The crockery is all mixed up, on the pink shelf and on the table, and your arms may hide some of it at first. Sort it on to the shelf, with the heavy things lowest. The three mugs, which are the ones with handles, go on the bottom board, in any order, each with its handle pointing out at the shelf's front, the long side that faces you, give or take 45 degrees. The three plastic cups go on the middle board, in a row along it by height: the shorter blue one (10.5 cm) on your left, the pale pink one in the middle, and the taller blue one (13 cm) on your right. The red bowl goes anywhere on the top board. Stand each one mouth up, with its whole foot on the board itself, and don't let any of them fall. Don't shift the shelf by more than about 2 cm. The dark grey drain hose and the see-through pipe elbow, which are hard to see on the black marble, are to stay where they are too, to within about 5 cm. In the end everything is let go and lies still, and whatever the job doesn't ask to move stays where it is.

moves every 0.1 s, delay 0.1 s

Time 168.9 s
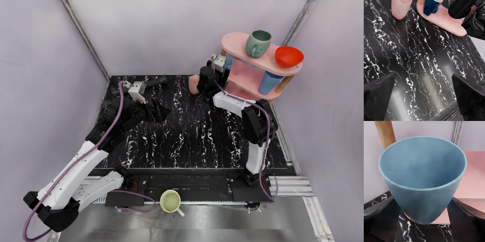C559 R558645420562500579579501438068 L481632351556530577581458458088

R513500517
R515500520
R518500525
R520500526
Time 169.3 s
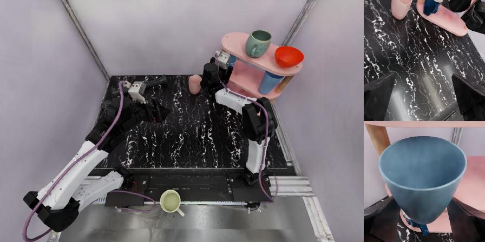C559 R563645425563500578578501437068 L481632351556530577581458458088

R513501519
R510504517
R506505514500497500490
R504504513
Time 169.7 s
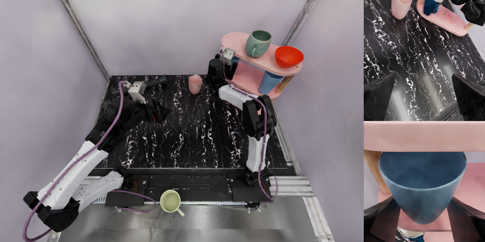C559 R569645432563500578578501437068 L481632351556530577581458458088

R504507510
R503507507
R501507505
R500505504
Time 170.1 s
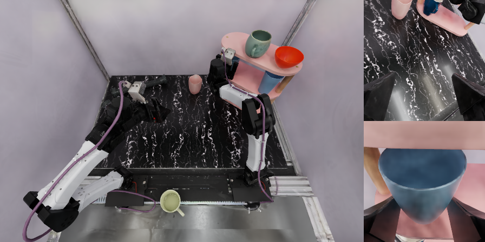C559 R571649434562501579579499438068 L481632351556530577581458458088

R500505503503499501490
R500506502503500501490
R500508501
R500509500
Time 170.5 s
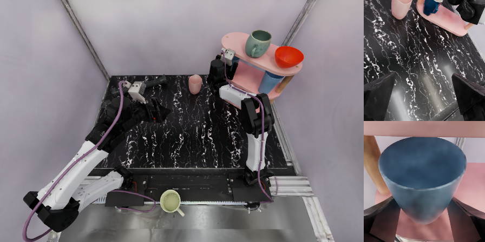C559 R571650436561501579579500439068 L481632351556530577581458458088

R500508499
R500506498
R500506498
R501506498
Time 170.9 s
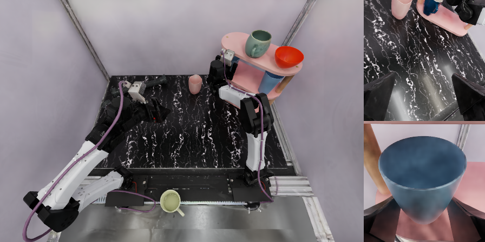C559 R570650436561500579579501439068 L481632351556530577581458458088

R501506498
R500506498
R500503499
R500502499
